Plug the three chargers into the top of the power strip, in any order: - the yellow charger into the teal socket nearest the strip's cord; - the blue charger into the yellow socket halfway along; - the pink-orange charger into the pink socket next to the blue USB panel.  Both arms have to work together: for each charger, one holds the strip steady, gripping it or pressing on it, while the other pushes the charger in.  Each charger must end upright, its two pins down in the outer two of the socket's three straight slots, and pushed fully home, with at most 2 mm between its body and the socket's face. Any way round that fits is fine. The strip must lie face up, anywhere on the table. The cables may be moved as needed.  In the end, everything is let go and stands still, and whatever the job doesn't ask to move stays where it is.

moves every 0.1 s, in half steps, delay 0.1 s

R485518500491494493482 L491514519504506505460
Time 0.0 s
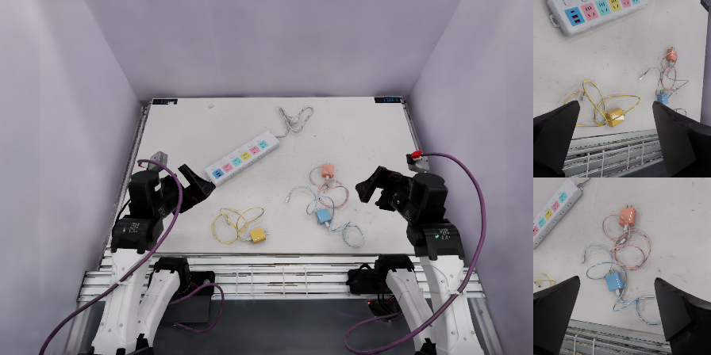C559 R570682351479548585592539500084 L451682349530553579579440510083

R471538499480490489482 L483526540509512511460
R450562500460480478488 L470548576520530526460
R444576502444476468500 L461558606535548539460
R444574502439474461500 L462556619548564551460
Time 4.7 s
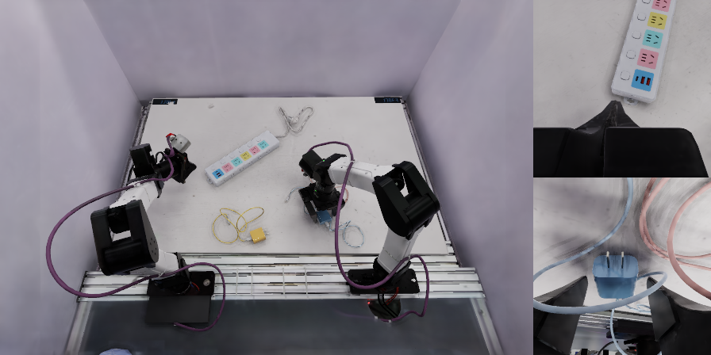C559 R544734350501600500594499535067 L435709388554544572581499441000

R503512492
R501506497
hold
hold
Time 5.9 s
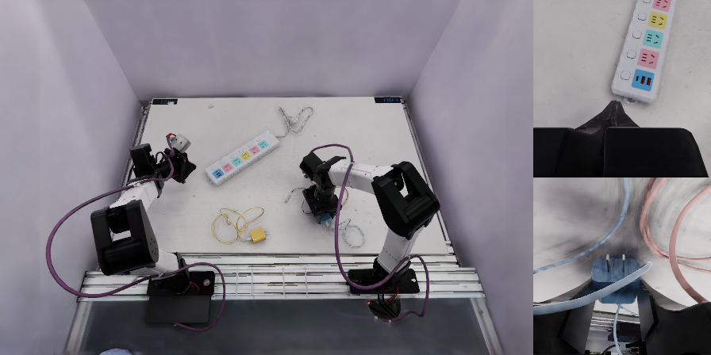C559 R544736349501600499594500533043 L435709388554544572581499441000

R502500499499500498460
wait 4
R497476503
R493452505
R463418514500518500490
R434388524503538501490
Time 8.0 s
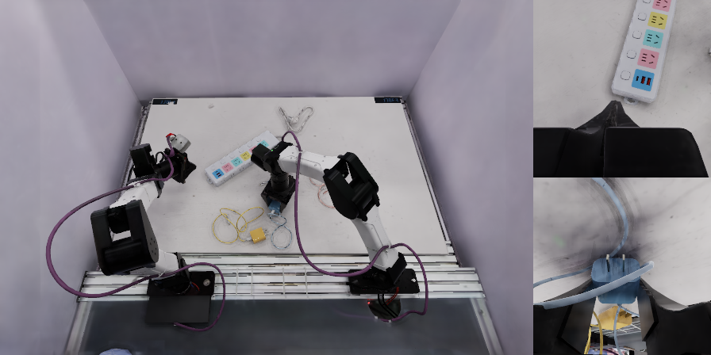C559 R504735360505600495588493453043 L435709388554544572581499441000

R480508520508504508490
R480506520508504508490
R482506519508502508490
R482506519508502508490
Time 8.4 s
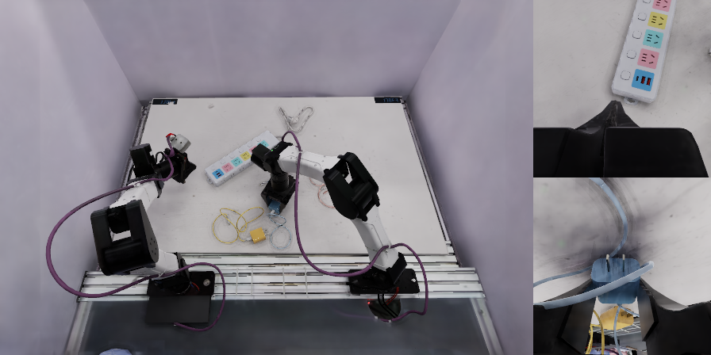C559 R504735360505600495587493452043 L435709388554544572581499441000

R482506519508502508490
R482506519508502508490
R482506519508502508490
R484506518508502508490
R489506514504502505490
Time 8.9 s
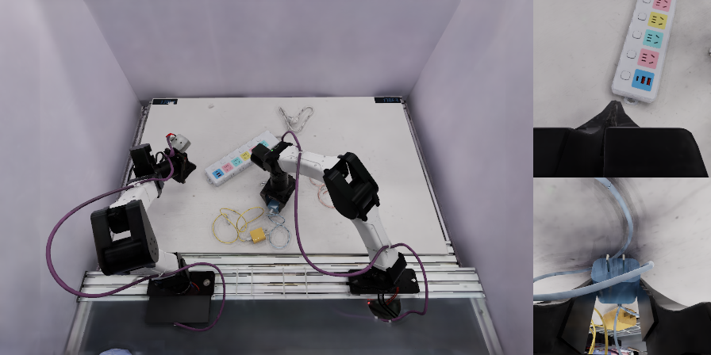C559 R503736361504600497587495451043 L435709388554544572581499441000

R493506509
R494506507
R494506507
R494506507503500503528
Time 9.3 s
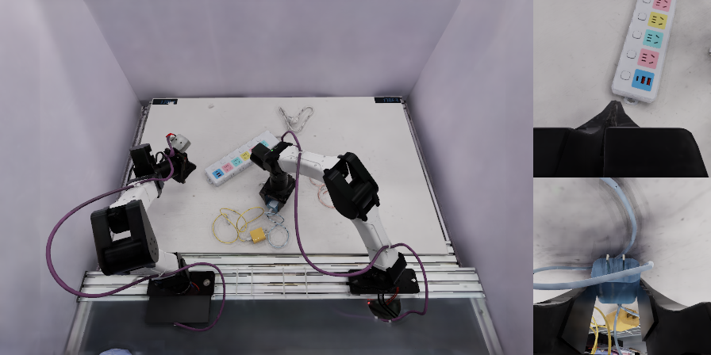C559 R503736362503600498587497451043 L435709388554544572581499441000

R494504507503500501528
R496506506501500502527
R507498495
R510498493
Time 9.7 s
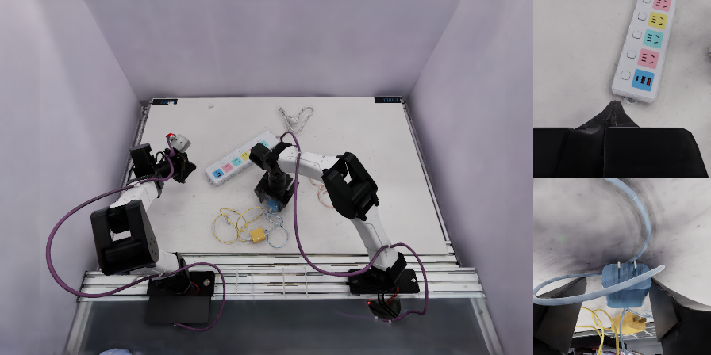C559 R500737363500600500587500451069 L435709388554544572581499441000

R512498493
R512498493
R511470491
R511442491
R520388485
R528340479
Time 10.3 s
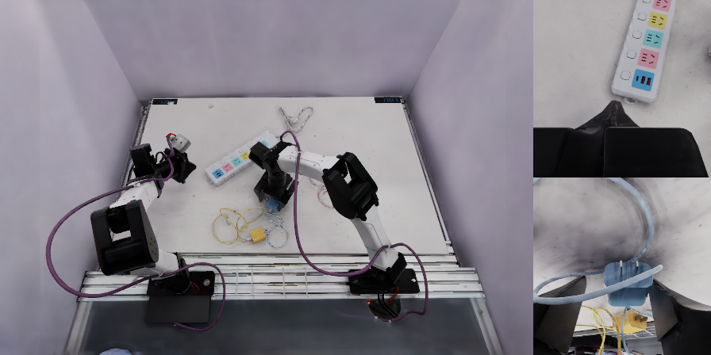C559 R500735364499600501587501451070 L435709388554544572581499441000

R542324466497468493500
R553318457499436492500
R558344453500402489500
R563376449500378485500
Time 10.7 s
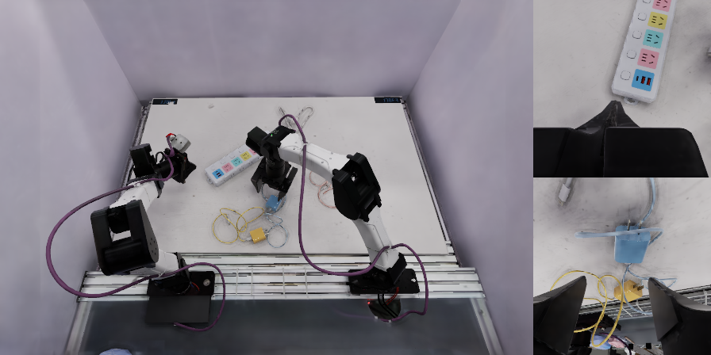C559 R499720365498600502590503457070 L435709388554544572581499441000

R562412447498364479500
R561430454497358477500
R555446465497356477500
R550462474496356476500
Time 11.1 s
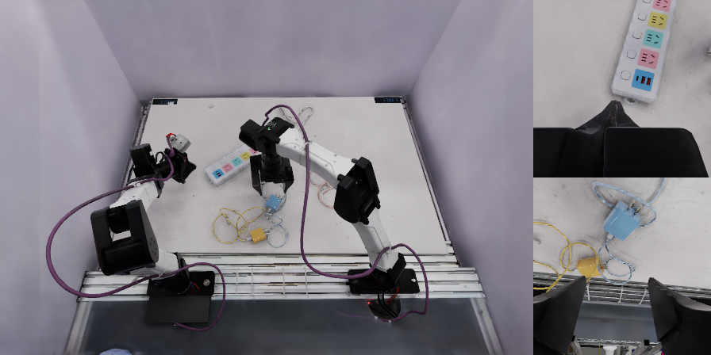C559 R501706361499600507598500520070 L435709388554544572581499441000

R546478480495354474500
R539486485495354474500
R533488490495354474500
R529488496496354476500
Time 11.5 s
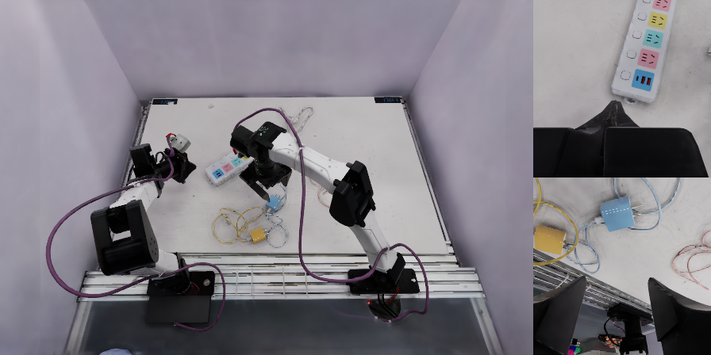C559 R502706360502600508565492575070 L435709388554544572581499441000

R526496500495354474500
R524506500494354472500
R518510505495354474500
R508508509497354477500
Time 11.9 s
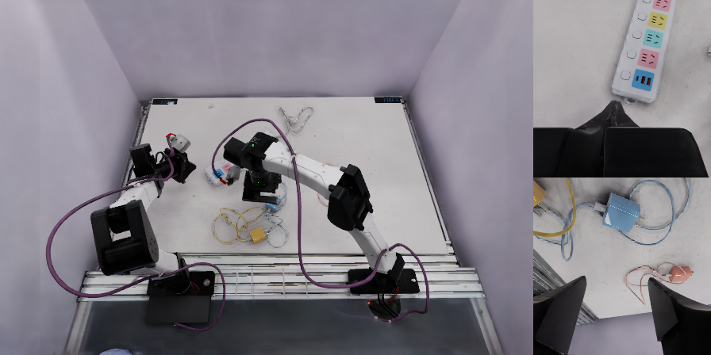C559 R503709360507599509504490599070 L435709388554544572581499441000

R502506514498354479500
R496502517496356482500
R494496516499370487500
R491494515498384490500
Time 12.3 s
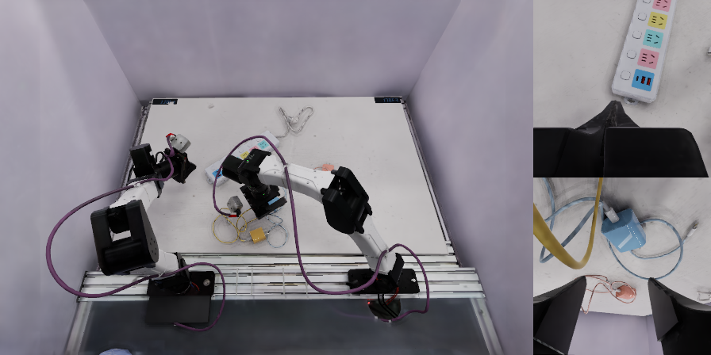C559 R503718361512599510449497586070 L435709388554544572581499441000

R496492511499418494500
R496490506499444498500
R503480501500466500500
R507472497500480500500
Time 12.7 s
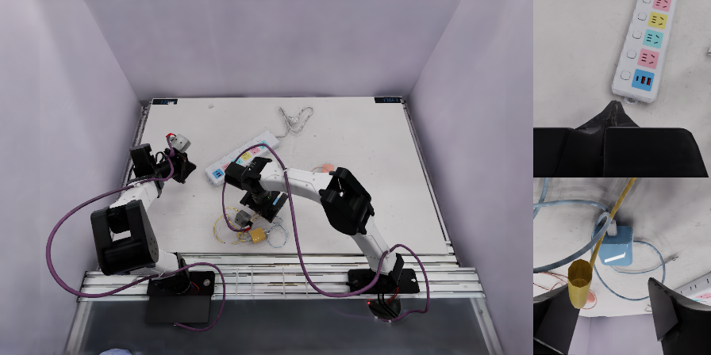C559 R500724363511598514417501556070 L435709388554544572581499441000

R510464493500486500500
R516462491499490498500
R519462488498492496500
R520462487498492496500
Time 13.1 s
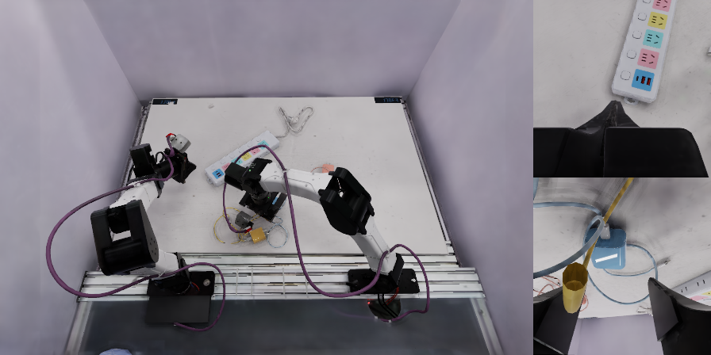C559 R499725364509598515415500552070 L435709388554544572581499441000

R517464488499494498500
R517470488
R514484492
R512500493496498495500
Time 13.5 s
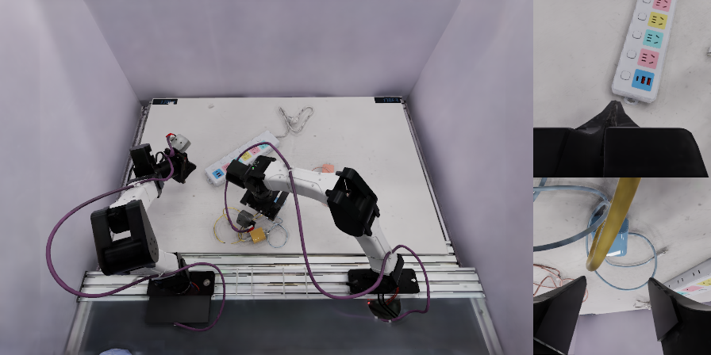C559 R500720364507598517413498549070 L435709388554544572581499441000

R508510494496500495500
R504510498
R500508500
R498506501
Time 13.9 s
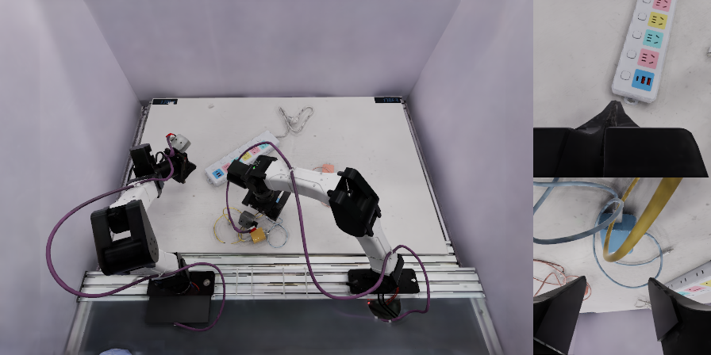C559 R501719363509598516413500549070 L435709388554544572581499441000

R498506501
R496520502
R498532501498504501500
R498554501500508500500
R494566502500512500500
R492570506501512502500
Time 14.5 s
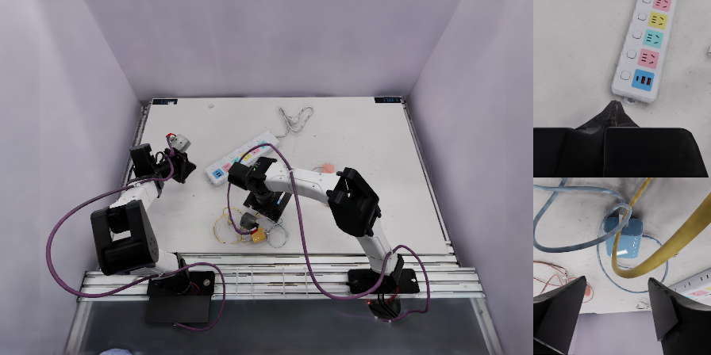C559 R503721362510598515413502549070 L435709388554544572581499441000

R490556507502512504500
R492548506502508504500
R490540507502508504500
R490542507502506504500
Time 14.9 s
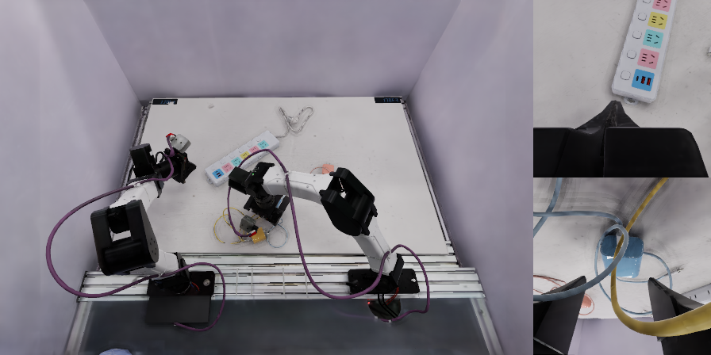C559 R503728362511598514414503551070 L435709388554544572581499441000

R493544503501506502500
R494544502501506502500
R494542502501506502500
R494542502
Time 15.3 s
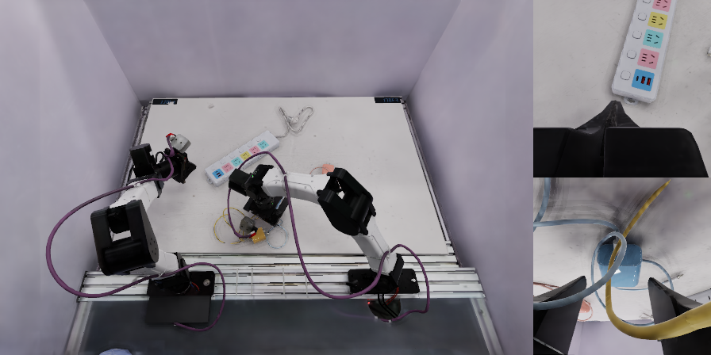C559 R502731362511598515414502552070 L435709388554544572581499441000

R494540502
R495534504
R494530502
R496526502
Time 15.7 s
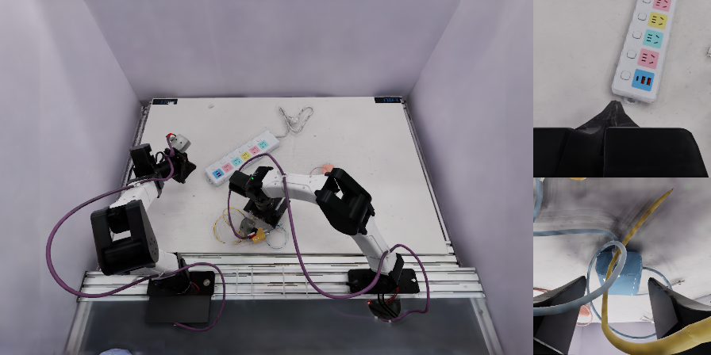C559 R502733362511598515415502552070 L435709388554544572581499441000

R498526501
R498526501
R498526501
R498524501
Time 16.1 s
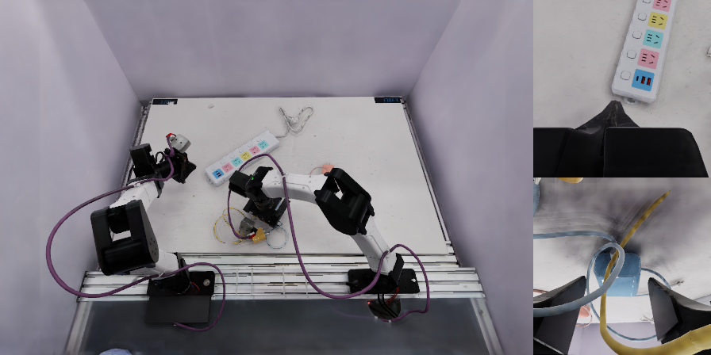C559 R502734363510598515415501553070 L435709388554544572581499441000

R500516500
R500506500
hold
hold
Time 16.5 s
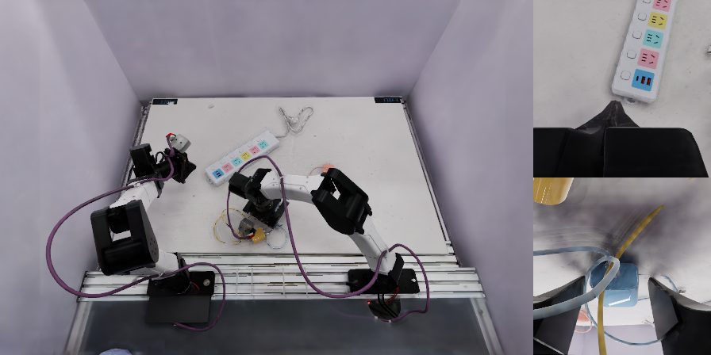C559 R501736363510598515416501554070 L435709388554544572581499441000

hold
hold
R504500498497500499460 L516498511500492500500
R502500499500500500460 L532498519498486501500
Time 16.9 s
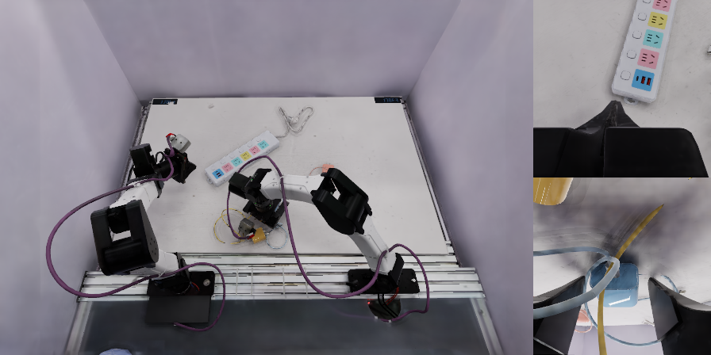C559 R501736363510598515416500554064 L435709388553544572581499441000

R506500498499500498460 L564494536496470502500
R507500497498500496460 L587490545494456502500
R507500497498500496460 L569512538496454502500
R507500497497500497460 L532534529498454501500
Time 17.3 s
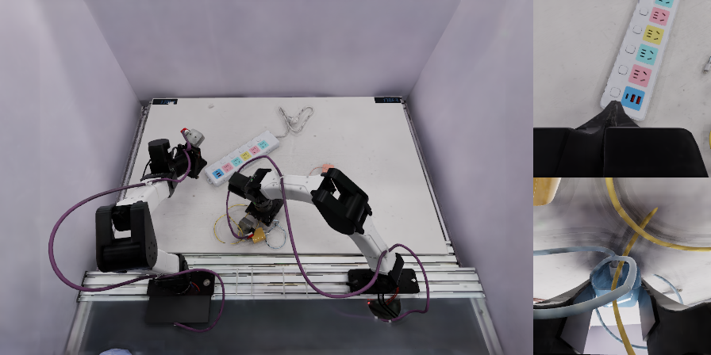C559 R500736363509598516416499554044 L447709393547547575585499447000

R506476499 L494548520500462500500
R505450502 L481562511498470501500
R495408518497512512490 L488562503500482500500
R475370537500526530490 L495556504504490498500
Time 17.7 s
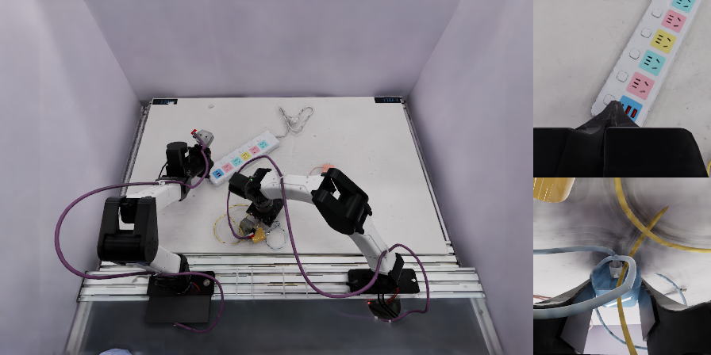C559 R502736362512598514416503554044 L448716395534549580592499461000

R454358564504546555490 L502548504506496499500
R448356575506560569490 L503544501506498499500
R446366576506566578490 L504530498506498499500
R437372575506568585490 L504524498506498499500
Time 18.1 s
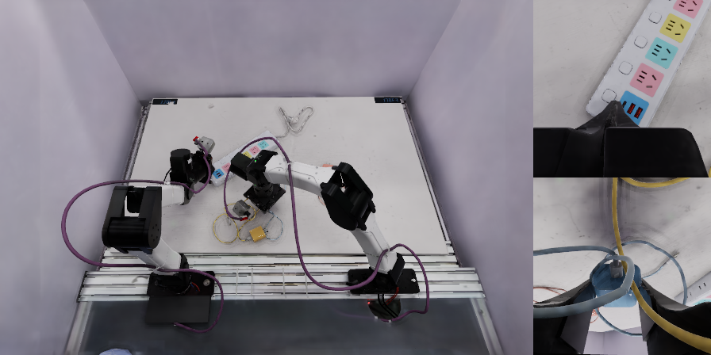C559 R500725369500600510429493570044 L448724395533550580593499463000

R423378579511568589490 L502522499506498499500
R412380588515570594490 L503524497
R405382594516570596490 L501532487498498501500
R409386596516572598490 L500538480494496501500
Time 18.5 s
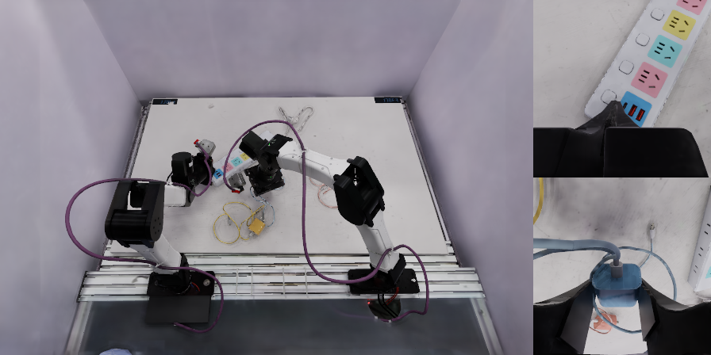C559 R497719377477597513461479590044 L448726396533547582593500463000

R413392595516572598490 L498552470486496502500
R412392599518572597490 L498562461481496502500
R408386603522572600490 L498562460478496501500
R405378611525572603490 L498562460477496501500
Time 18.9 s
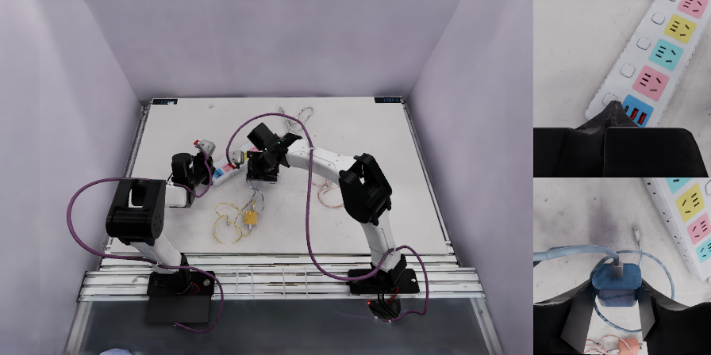C559 R492719386458587525503473596044 L448726397533545583593501463000

R408376614525574603490 L498562460477496501500
R412372619528576604490 L499562459477498501500
R417378625529578601490 L499562459477498501500
R422396628528578599490 L499562457477498501500
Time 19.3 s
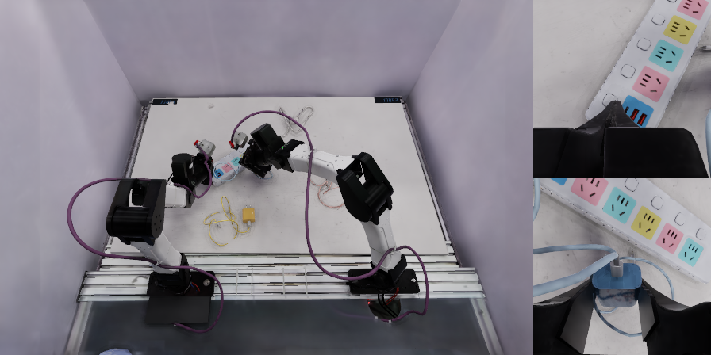C559 R484718395444570544544480587044 L448726397533544583593501463000

R432422619527568587490 L499560457475498502500
R440446607524556575490 L497560458475498502500
R452452584523538558490 L497560458475498502500
R459442570524524544490 L499560457475498502500
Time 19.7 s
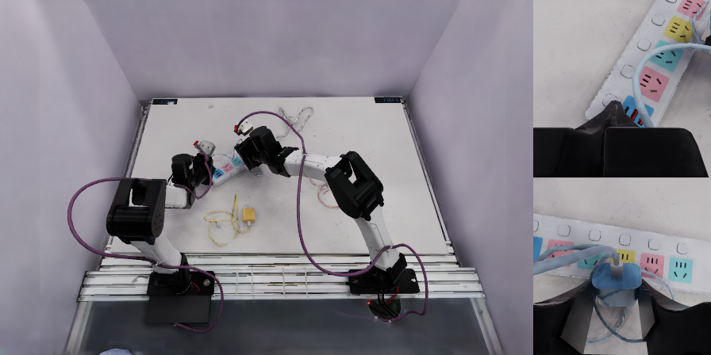C559 R477721407445554563572493569044 L448726397533544584593501463000

R465418559527516536490 L498560460475498502500
R466400552530510533490 L497560458475498502500
R468400547528508529490 L498560460475498502500
R471402543527506527490 L498560460473498503500
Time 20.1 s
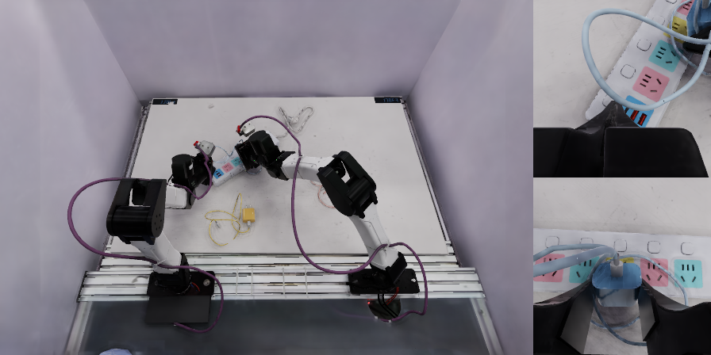C559 R476724409446551567577498564044 L448726397533543584593501463000

R471402543526506526490 L498560460473498503500
R471402543526504526490 L498560460473498503500
R470404541526504526490 L498558460475498502500
R471408539526504524490 L498558460475498502500
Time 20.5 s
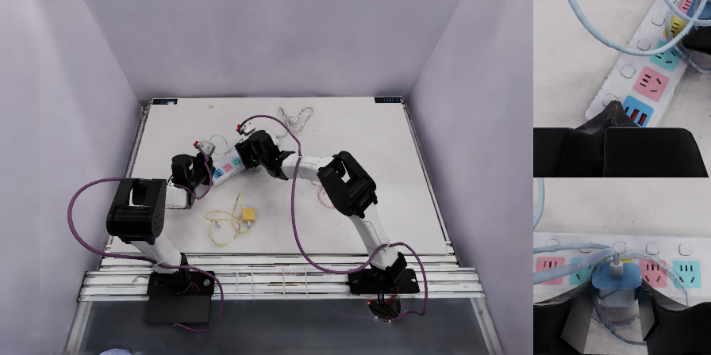C559 R476724410446550568578498563044 L448726397533543584593501463000

R478426529521502519490 L498558460475498502500
R489456516512500512490 L498560460473498503500
R495478504507500506490 L498560460473498503500
R498488501 L498560460473498503500
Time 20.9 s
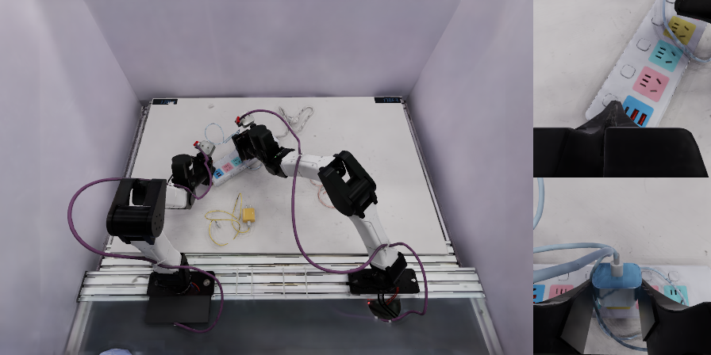C559 R472714415443537573579499562044 L448726397533543584593501463000

R502492499 L498558460475498502500
R501496497 L498558460475498502500
R503498497 L498558460475498502500
R503498497 L498560460473498503500
R503498497 L499560459473498503500
R503498497 L499560459473498503500
R503498497 L498558460475498502500
R503498497 L498558460475498502500
R503498497 L498558460475498502500
L499560459473498503500
L498560460473498503500
L498560460473498503500
